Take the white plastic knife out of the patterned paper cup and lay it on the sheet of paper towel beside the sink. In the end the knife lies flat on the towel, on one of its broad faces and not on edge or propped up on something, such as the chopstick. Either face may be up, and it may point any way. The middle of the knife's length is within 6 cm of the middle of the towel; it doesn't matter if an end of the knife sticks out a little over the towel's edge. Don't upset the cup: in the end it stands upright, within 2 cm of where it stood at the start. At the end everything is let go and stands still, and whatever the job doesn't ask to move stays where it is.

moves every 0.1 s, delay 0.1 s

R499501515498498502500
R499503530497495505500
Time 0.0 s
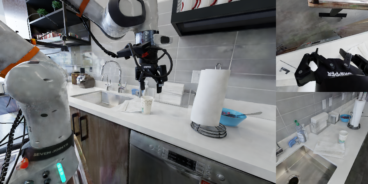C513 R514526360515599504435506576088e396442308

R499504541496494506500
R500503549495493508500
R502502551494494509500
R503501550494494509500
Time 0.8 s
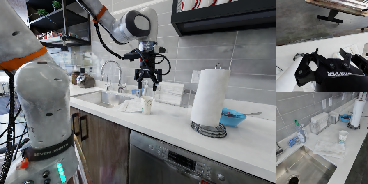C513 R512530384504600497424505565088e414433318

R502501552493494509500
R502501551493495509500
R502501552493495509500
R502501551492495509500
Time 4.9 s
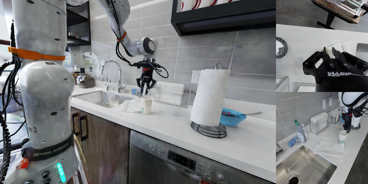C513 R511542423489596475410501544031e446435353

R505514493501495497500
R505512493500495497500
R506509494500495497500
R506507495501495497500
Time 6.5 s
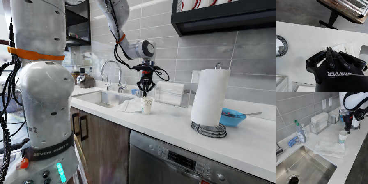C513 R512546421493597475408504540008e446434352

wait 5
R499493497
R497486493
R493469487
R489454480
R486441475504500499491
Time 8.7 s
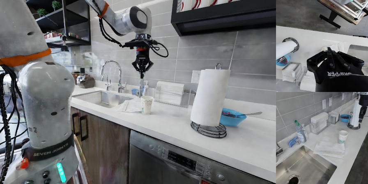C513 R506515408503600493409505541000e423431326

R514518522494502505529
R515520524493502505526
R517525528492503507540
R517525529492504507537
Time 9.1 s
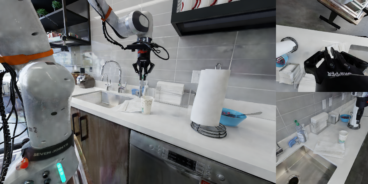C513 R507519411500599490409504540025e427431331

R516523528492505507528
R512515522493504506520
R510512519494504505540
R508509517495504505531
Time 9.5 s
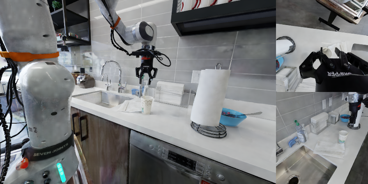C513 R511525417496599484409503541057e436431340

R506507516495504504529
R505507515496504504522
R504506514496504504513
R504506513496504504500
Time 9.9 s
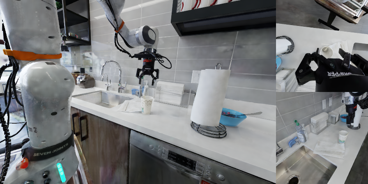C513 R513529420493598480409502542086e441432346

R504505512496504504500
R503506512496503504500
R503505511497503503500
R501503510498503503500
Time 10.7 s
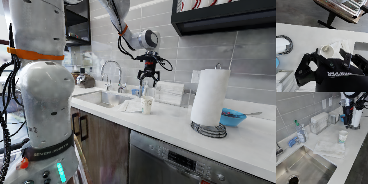C513 R515532423490597477410501543088e445434351

R498499505499503502500
R499499505499502502500
R499500504
R500501503
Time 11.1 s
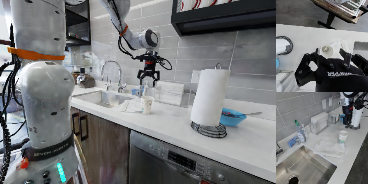C513 R515531424489597476410501544088e446434352

hold
hold
hold
hold
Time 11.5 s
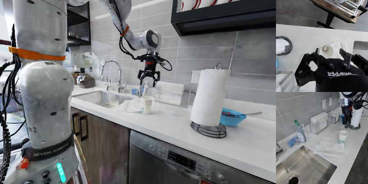C513 R515532425488596476411500545088e447435353

hold
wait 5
R495510496495500499460
R492518494491501498460
R493520494491501498460
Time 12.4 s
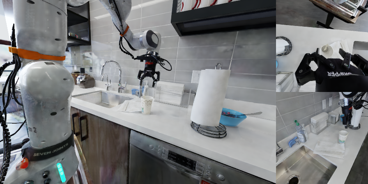C513 R514532424487596475411500546080e447435353

R495524492491500497460
R498524491491500497466
R499522490492499496475
R500520491494499496485
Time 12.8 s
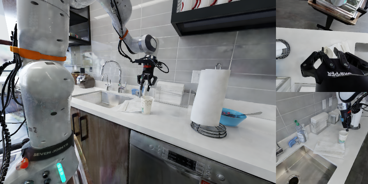C513 R511537423486594469412502547042e448436355

R501517492496499496494
R502515493497499496500
R504515494498499496500
R505515495499499496500
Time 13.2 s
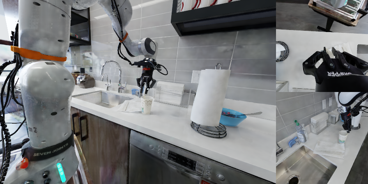C513 R510541421486593466412503547031e449436356

R505516495499499495500
R506515496499499495500
R506512497500499495500
R507510498500499495500
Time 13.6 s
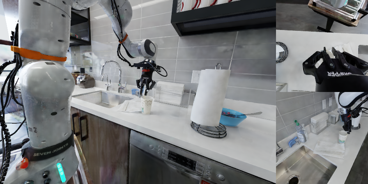C513 R509543421486593465412504547031e449436356

R507508498500499496500
R507507498500499496500
R507507498500498496468
R506506498499499496468
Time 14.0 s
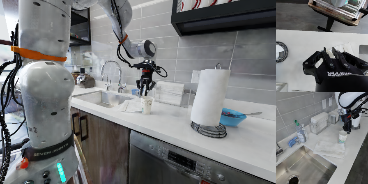C513 R510544421487593466412505547030e449436356

R503504498499499497471
R501502499500500499481
R500500500500500499490
R500500500500500500491
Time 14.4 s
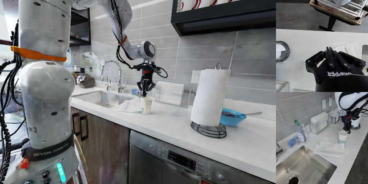C513 R511545420489593465411507546009e449436356

R500500500500500500491
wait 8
R497492497
R495484494
R492466489
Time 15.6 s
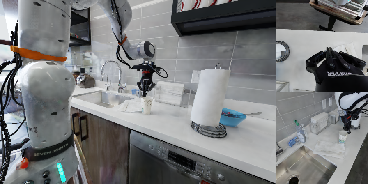C513 R511545420490593465411507546009e449436356

R487450483
R483437477505500498491
R480430474510499495491
R476429470516499493491
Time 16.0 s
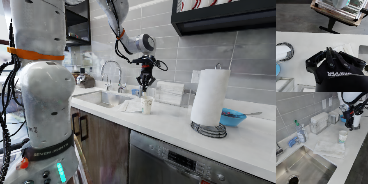C513 R510534418492594467412509547009e443434350

R471430466519498492491
R472452476518498494491
R475474487517497495491
R479493498514497496491
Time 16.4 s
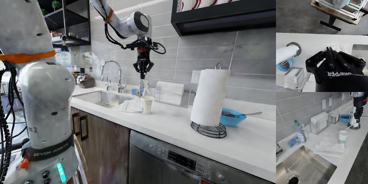C513 R506514411502598482413511548009e429430333

R483504504513497498491
R485506508512497498491
R488503507509498499491
R490500504506498500491
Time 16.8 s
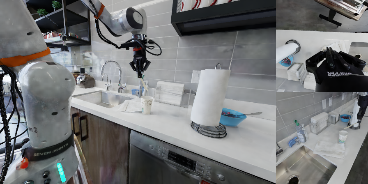C513 R502515411507599492413510548009e421431324

R492498503504498501491
R493497503503498502491
R494497504503499502491
R495497504503499502491
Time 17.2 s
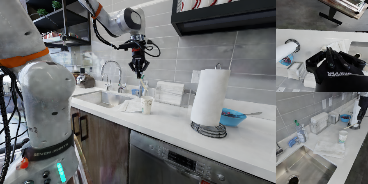C513 R501515411508600495413510548009e420432322

R496497503502498502491
R497498501
hold
hold
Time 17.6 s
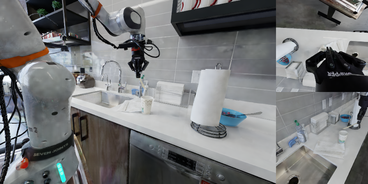C513 R500514412507600497412507547009e419432322

hold
hold
hold
hold
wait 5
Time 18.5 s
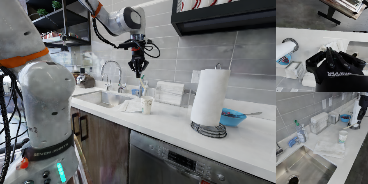C513 R500514412506600497412507547009e419432322

R497511510504500498491
R494522520508499497491
R492532529512499495491
R492527522509499496491
R491528524510499495491
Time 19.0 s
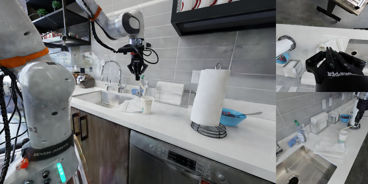C513 R499520417508600504412506547009e419432322

R490528528512499495491
R489532533514499494491
R489525525511500496491
R489527526511500496491
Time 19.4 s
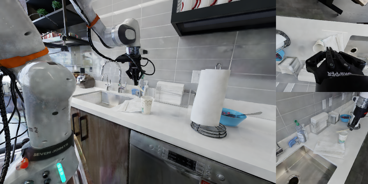C513 R497528424513598514411505545009e419432322

R490529530512500496491
R489534535513499495491
R490528528510500497491
R489530529510499497491
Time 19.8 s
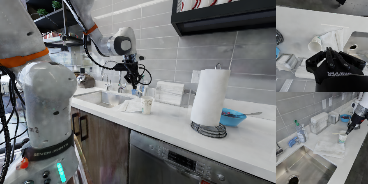C513 R495536430517595526410504544009e421431324

R490531533511499497491
R488535538513499496491
R489529530510499498491
R489532530510498498491
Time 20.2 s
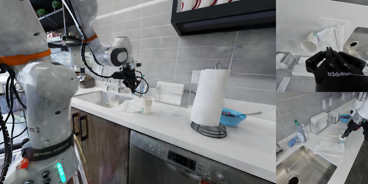C513 R493544438521591536410503544009e425431329

R490533532511498497491
R491535534512497496491
R492543532510497496491
R494545529509497495491e536513566
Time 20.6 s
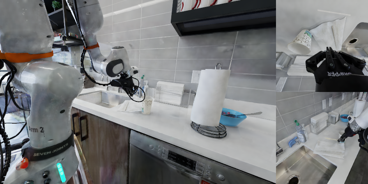C513 R490551444522586545410500543009e432430337

R496544527508497495491e525516572
R495536523507498496491e516515563
R491537518506498499491e510516561
R490536513504498501491
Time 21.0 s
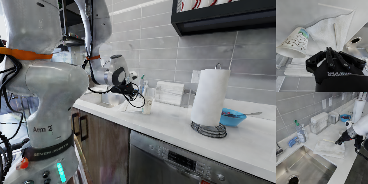C513 R490560450525582551409502542009e440433349

R493530511
R496522512
R498516513
R498513513
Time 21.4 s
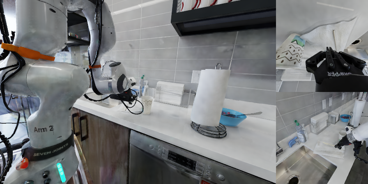C513 R489569450524581553409500542009e442436360

R498512512
R497512511
R497513511
R497510511
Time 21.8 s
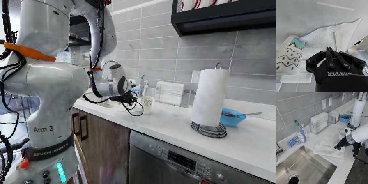C513 R489571450525581553409500542009e442438364

R497507511
R496504511
R496503511
R496502510
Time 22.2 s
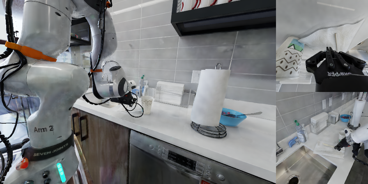C513 R489573450525581553409501542009e442439367

R497502509
R498502506
R499501503
hold
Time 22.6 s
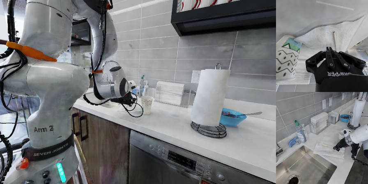C513 R488574453524581554409500541009e442440369

hold
hold
hold
hold
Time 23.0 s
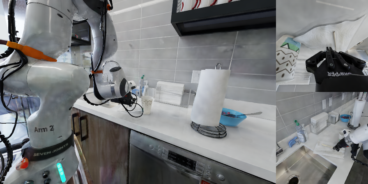C513 R488574453524581554409500541009e442440370

R500499499500500500514
R499499499500500500512
R499499499500500500512
R499499499500500500511
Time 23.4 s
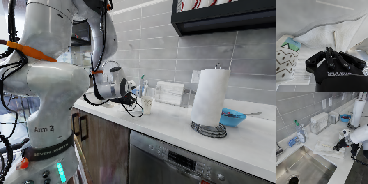C513 R488574453524581554409500541015e442440370

hold
hold
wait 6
R498486494
R496473490499500500500
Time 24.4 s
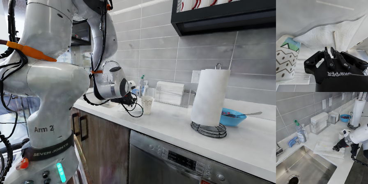C513 R488574453524581554409500541021e442439368

R493455485494500502530
R491442480489500504530
R486429478486499507540
R486419475484499508540e482482383
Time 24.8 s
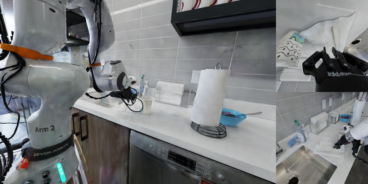C513 R487565451523584549409501542038e440435355

R493435478488499505540
R497457485493499503537
R499483490496499501528
R500501494496499500519
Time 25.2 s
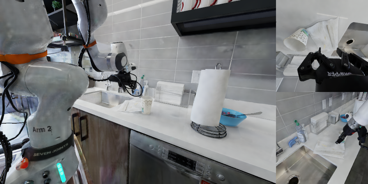C513 R485546447518589542409499542073e437431329

R501507496496499500510
R501507497497499500500
R503505499
R503503500
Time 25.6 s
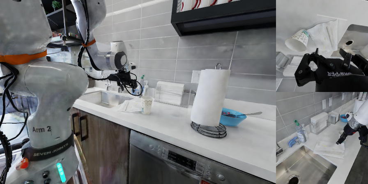C513 R484546446518590540409500541088e437431328

R503501501
R502499502
R502498502
R501498503
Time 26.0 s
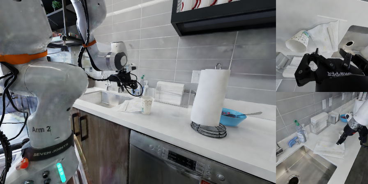C513 R485547445517590539409500541088e436431329

R501498502
R501498502
hold
hold
hold
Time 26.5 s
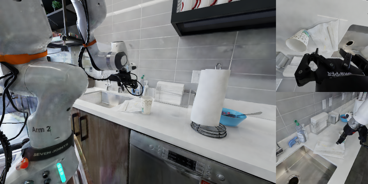C513 R485546446518590539409500541088e436431329

hold
hold
hold
hold
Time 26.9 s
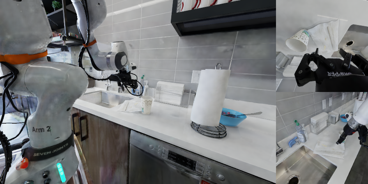C513 R485546446518590539409500541088e436431329

hold
hold
hold
hold
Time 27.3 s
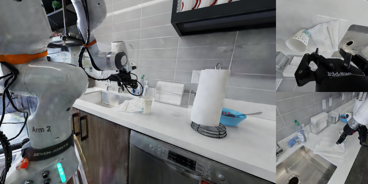C513 R485546446518590539409500541088e436431329

hold
hold
hold
hold
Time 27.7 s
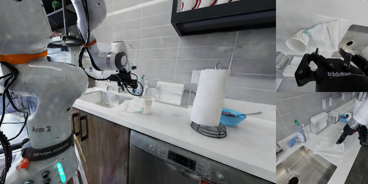C513 R485546446518590539409500541088e436431329

done
